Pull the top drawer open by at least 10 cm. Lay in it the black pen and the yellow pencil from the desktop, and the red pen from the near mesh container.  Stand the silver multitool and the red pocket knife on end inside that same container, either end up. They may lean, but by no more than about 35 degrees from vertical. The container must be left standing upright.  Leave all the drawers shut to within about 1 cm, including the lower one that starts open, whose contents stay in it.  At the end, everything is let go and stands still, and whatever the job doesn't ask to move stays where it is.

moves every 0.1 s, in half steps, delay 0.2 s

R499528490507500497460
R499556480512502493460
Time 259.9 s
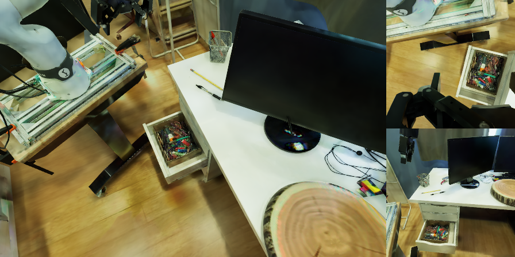C563 R449596375467594509575521563088e363499403

R500558478514502493460
R497572475518502490460
R500578474521504490460
R501586469525504487460
R501570477521502490460
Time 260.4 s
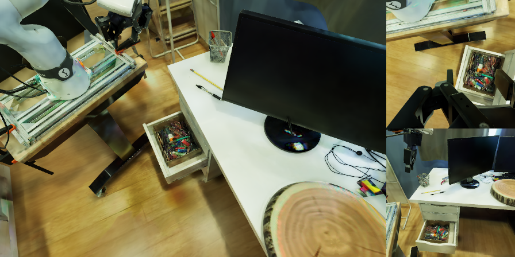C563 R449605371470594513576515563053e365498401

R501572477521502490460
R502576475521502490469
R501584472523504486478
R501570477519504489487
R502572475519504489500
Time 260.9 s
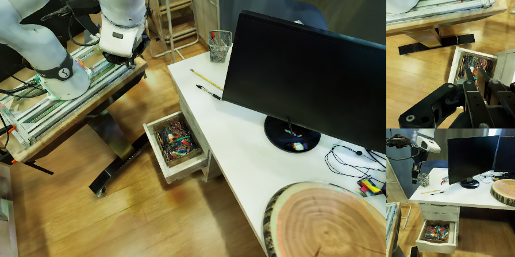C563 R448619366476594525577504563008e372496395

R505576474519502489500
R504584472522502488500
R502570475518502490500
R502576475521504490500
R503580473520504487500
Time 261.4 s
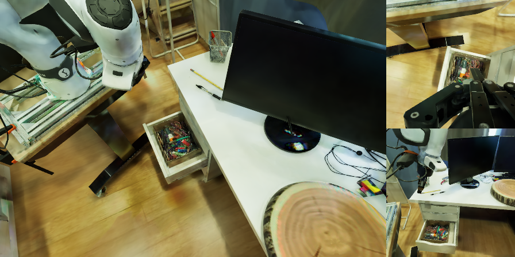C563 R448633361482592535578492562000e382494385

R503588469521504485500
R503572473516504489500
R503576473516502489500
R508580472518502487500
R511588469518502483500
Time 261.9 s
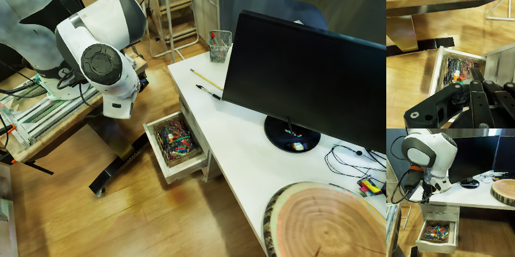C563 R446647357488589545579481559000e395496372

R509574470516504486500
R508580469516504486500
R508584469515504484500
R506592468515502481500
R504578472512502484500
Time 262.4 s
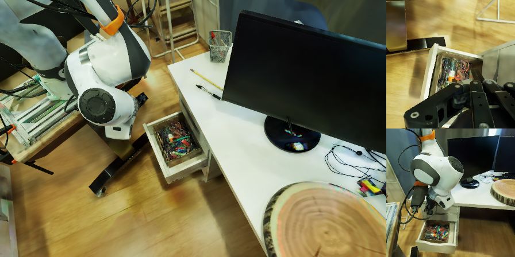C563 R446661353495585553577470555000e406502358

R503582473511502483500
R503588473509504482500
R504596472510504480500
R505580477509504482500
R504584479507504481500
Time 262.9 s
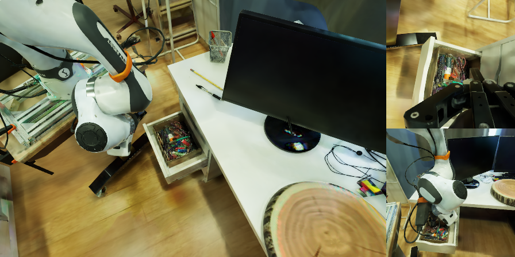C563 R444675349504581558575459552000e414512343

R503588481507504478500
R501596479506504475500
R504580483506504480500
R501586484504504479500
R501590484502504475500
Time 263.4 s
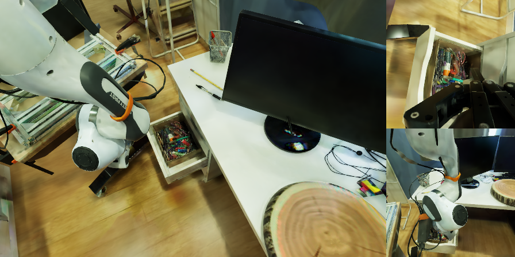C563 R442689346513577562570448549000e417525328

R500598486501506472500
R501580487501506477500
R499586487501506477500
R499590487498506473500
R497598486498506470500
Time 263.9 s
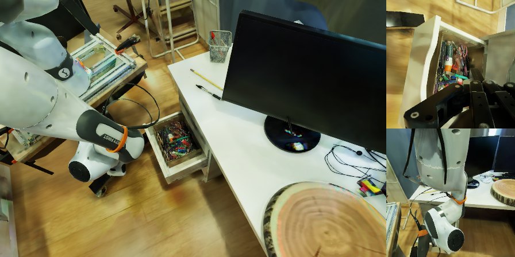C563 R439704345524573564564439547000e413541314

R498582489499506476500
R496586488499506476500
R497590486497506475500
R497598486497506472500
R500582488496506476500
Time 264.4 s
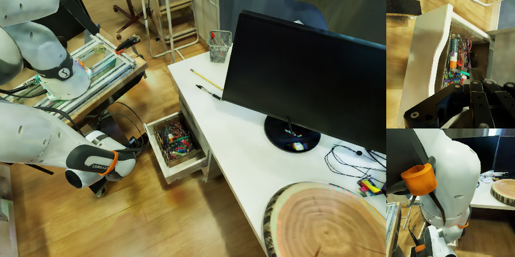C563 R436718344535569563555430545000e404558304

R501588491496508476500
R503592492498506477500
R505600492497506475500
R506582494500504478500
R511582498499504483500
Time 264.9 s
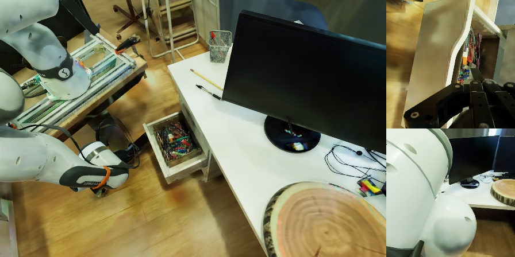C563 R434733343545565561547424545000e395575300

R513580499500502486500
R516576501500500488500
R516568501501500491500
R513556501500500493500
R511546502500498493500
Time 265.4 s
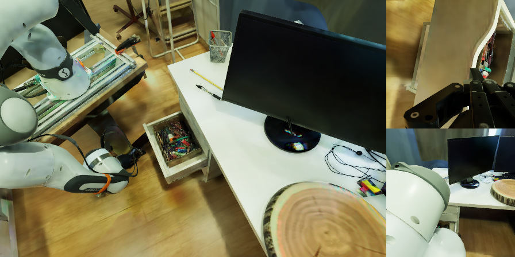C563 R435747343551562560543421545000e390590300

R511536502502498494500
R512530500e520532513
R509528501e524526511
R508526503
R506526502
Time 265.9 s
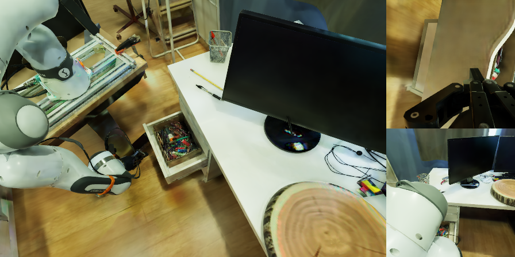C563 R437754344553560559541420544000e390598302

R506524502
R504520500
R503514499
R501510498
R499506497
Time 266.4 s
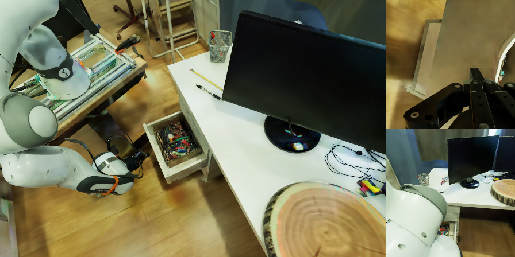C563 R438757345553560560540420545000e393602304

hold
hold
hold
hold
hold
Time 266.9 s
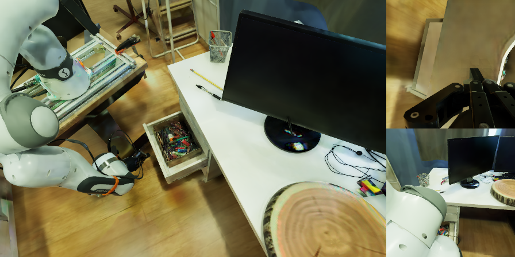C563 R438758344553560560540420544000e393603304

hold
hold
hold
hold
hold
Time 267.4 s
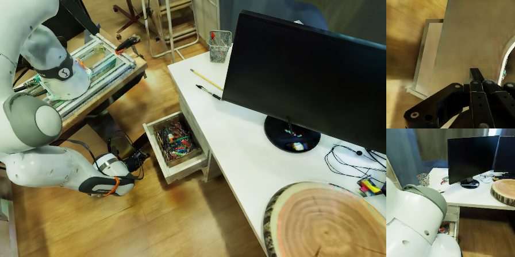C563 R438758344553560560540420544000e394603304

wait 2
R508498505
R516498508
R525498513
R531498515
R532500516
R531502515
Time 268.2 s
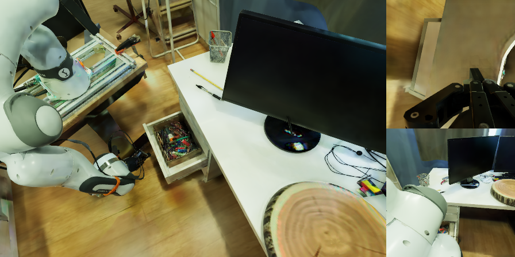C563 R440758345554559560540419544000e395603304

R531504515e533500507
R532506513e535500508
R545504522
R558502528
R578502538
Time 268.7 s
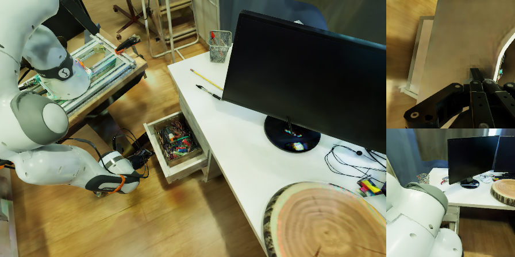C563 R444758347554559560540419543000e398604305

R594502546
R581502540e553508522
R586502543e559510526
R588502544
R579502539
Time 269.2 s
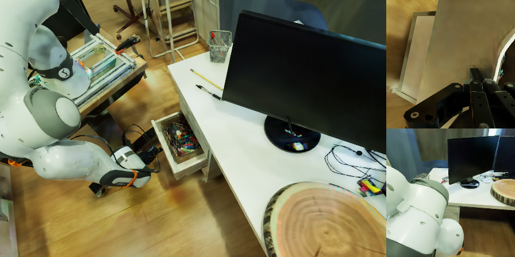C563 R455758353554559560540419544000e405604308

R585502542
R591502544
R581502540e557508534
R586502543e567508540
R592502545
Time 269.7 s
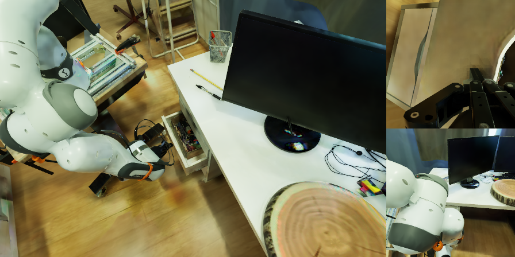C563 R469758359553559560538419545000e414606312

R585502542
R583500541
R574500536e552506541
R563502528501504506500e551502542
R553504525501504506500
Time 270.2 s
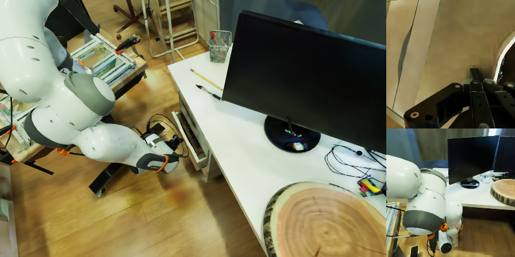C563 R482758366553559561538419546000e424607319

R540502519
R534502514
R528500511e532496528
R527500510502504504500e534494529
R528500511
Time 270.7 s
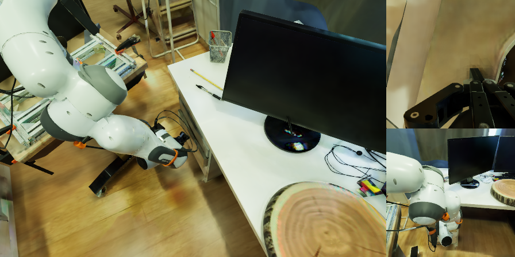C563 R490758370553560560538420546000e430607324

R528498511
R530494512
R525492509e532488528
R519492507e528488523
R514492504
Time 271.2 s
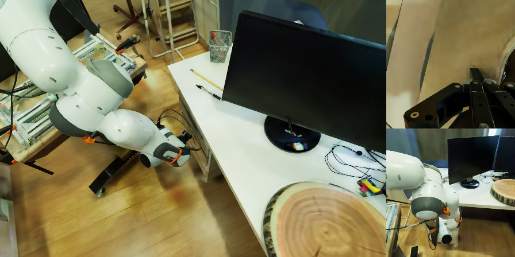C563 R493759372553560559539420546000e434607328

R511492502
R509490501
R509488501
R509488501
R509488501
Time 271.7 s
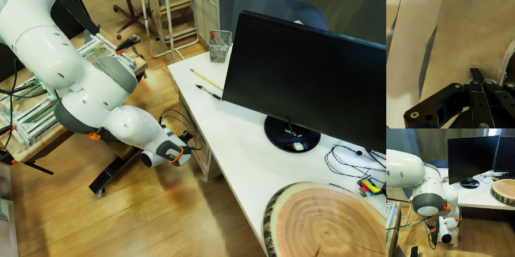C563 R494760372553560559539420546000e436607330

R508488503
R508488503
R507490504
R507490504
R507490504
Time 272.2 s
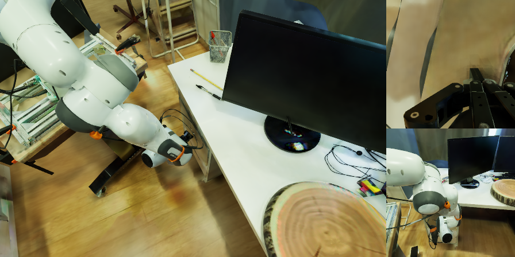C563 R494760372552561559541421546000e437606330

R507490504
R487472494
R466456483
R452422479511504490540
R438396475516506482540
R439382477524510473540e444428417
R443376482528512468540e436438421
R452378493527512465540
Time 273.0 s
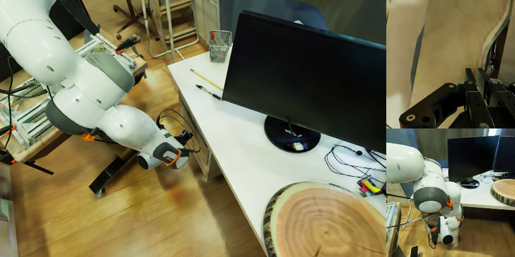C563 R493751369557555562538416539015e435601325

R460382503527512465540
R469384511527512465540
R473384513528510463540
R480388516525510464534
R486392515525510464526e451494469
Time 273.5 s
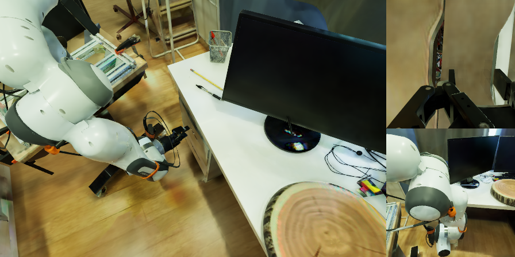C563 R490729366573528563522404517058e426594315

R490410515519508470517e462496478
R491424518516506475508
R486452517506502483500
R483472515502500489500
R481486511498498492500
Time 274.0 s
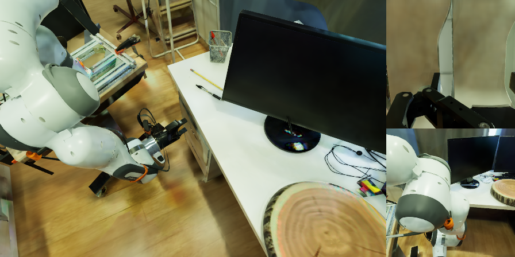C563 R491712367580503559504400500088e419593311

R480490509497498493500
R480492509496498495500
R481494507496498495500
R484496506
R491498504
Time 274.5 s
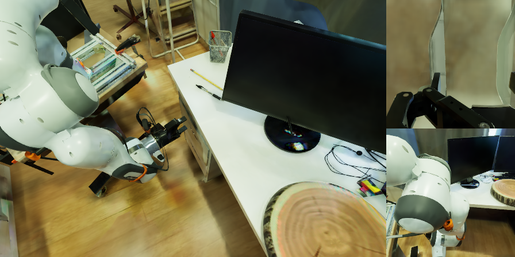C563 R490710368580500560501400498088e419593310

R498500503
R500504504
R502506504
R502506504
R502506501
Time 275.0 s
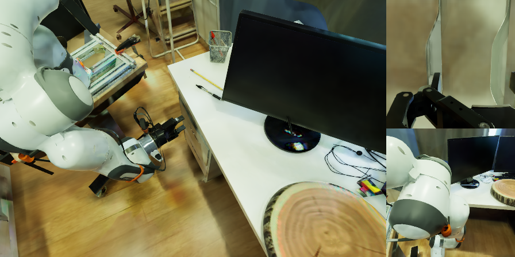C563 R488709368580499559499400499088e416593309

R500504500
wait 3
R514504511
R531506522
R542506527
R548508529
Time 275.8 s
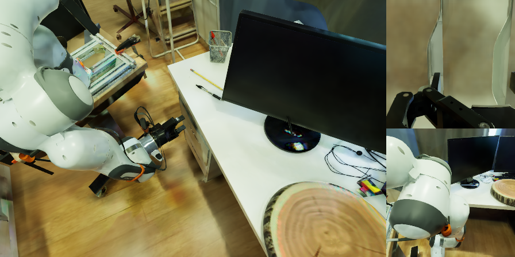C563 R489709369580500560500400500088e417593309

R538510519e535508523
R536514511e537508524
R532514506
R530512505
R523510501
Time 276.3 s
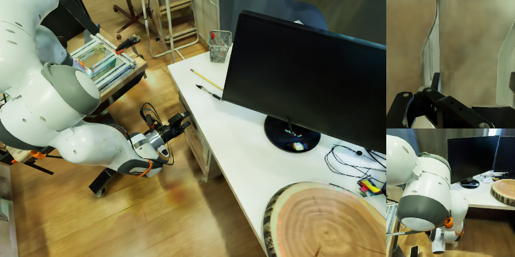C563 R495709374579500561500400500088e421593311

R523508498
R525508497503506499500e526508519
R529508499503506499500e529508521
R528508504
R524506503
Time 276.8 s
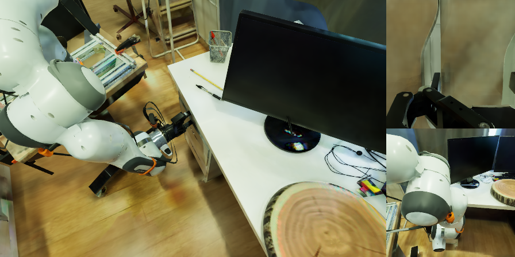C563 R498709375579501561500400501088e423593313

R517506499
R512504493
R509504489503506499500
R509504489503506499500
R509504489503506499500
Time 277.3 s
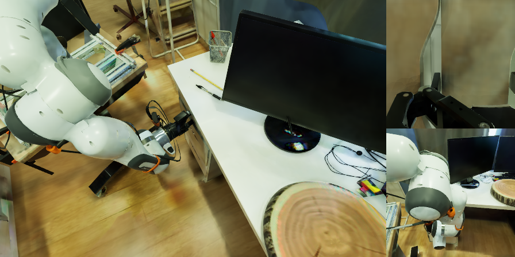C563 R500710377579501562500400501088e426593315

R507504493
R504504498503502499460
R502504501503500499460
R502504501502500501460
R502502501503500499460
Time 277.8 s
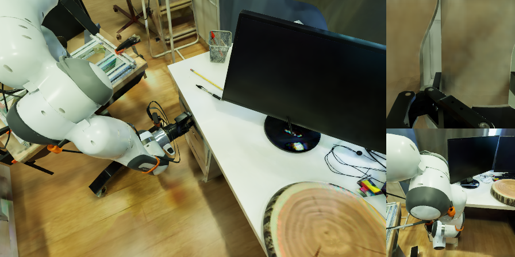C563 R501710375580500560500400501083e427593315

R502502501503500499460
R502500501503500499460
R502502501
R502502501
R502502501
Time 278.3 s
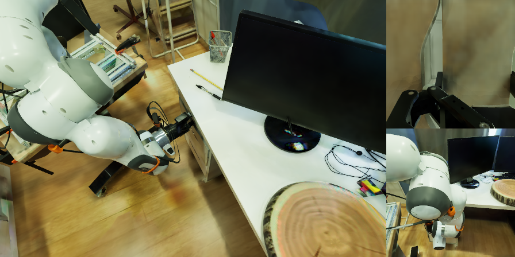C563 R501710375580500560500400500080e427593315

hold
hold
hold
hold
hold
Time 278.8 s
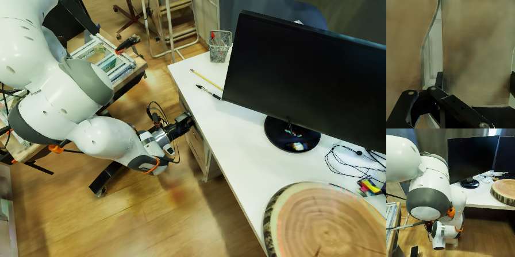C563 R501710375581499559499400499081e427594316

R496502500
R491502496
R478502490
R465502485
R443502473e490484489
R424502463e484482485
R403502455
R393502448497498505490
R405502456496500507490
R402502454494500506490
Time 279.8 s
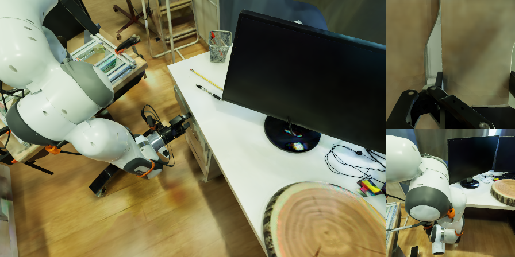C563 R494710372580496560497400497080e426594315

R398502451493502507490
R400502452493502507490
R393502448493502507490
R390502446493502507490
R395502449493502507490
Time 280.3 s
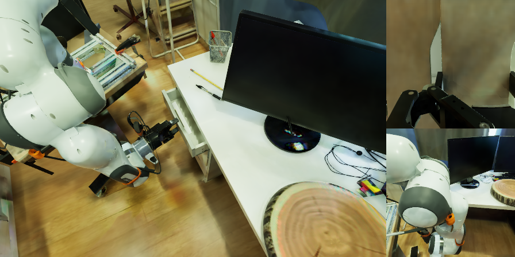C563 R480710365579496561497400497080e421594312

R393502448493502507490
R399502450493502507490
R410500454493502507490
R421500461493502507490
R432500466494502506490
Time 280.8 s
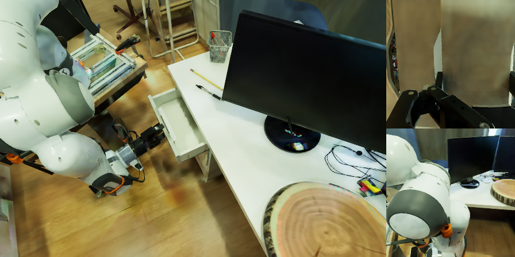C563 R465710358579496561497400497080e415593308

R440500468494502506490
R446500473494502506490
R457500477494502506490
R461500480494502506490
R462500481494502506490
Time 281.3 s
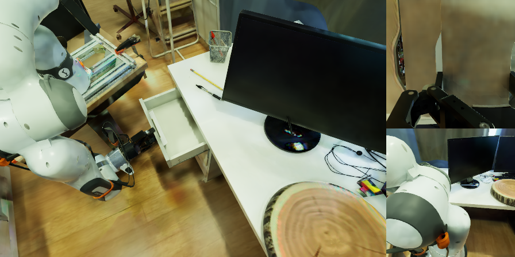C563 R456710354580497560498400497080e411593307

R462500481494502506490
R459500479494502506490
R457500477494502506490
R461500480495502504490
R466500483495502504490e466482483
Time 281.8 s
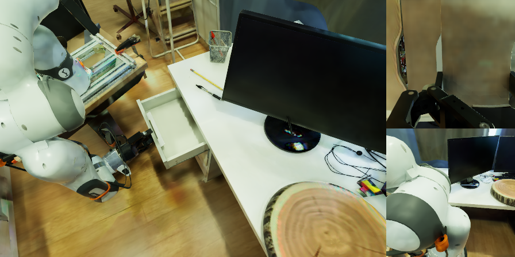C563 R454710353580497560498400497080e410593306

R472500484495502504490e468482484
R475500487495502504490
R479500489495502504490
R480500490495500504490
R485500490495500504490
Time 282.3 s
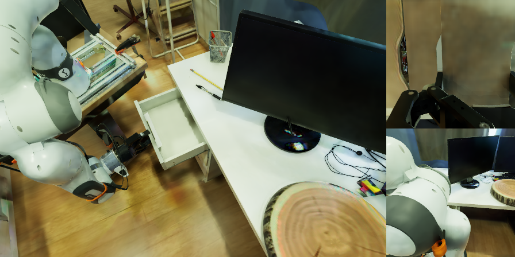C563 R451710351580497560498400497080e408593305

R490500494495500504490
R495500497495500504490
R500500500495500504490
hold
hold
